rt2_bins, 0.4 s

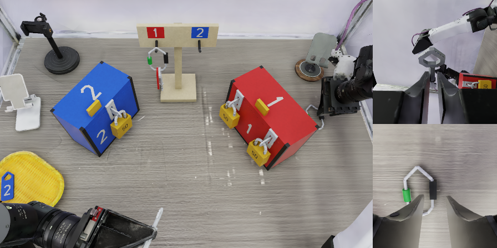R 425 -431 34, 42 1 -91, 2 -100 0, 31. L 56 52 278, -34 -93 12, -4 -11 -99, 10. Camera 5 0 720, 48 -2 -88, -1 -100 2

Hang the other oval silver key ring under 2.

0 130 128 123 128 128 128 168 128 128 128 128 128 128 255
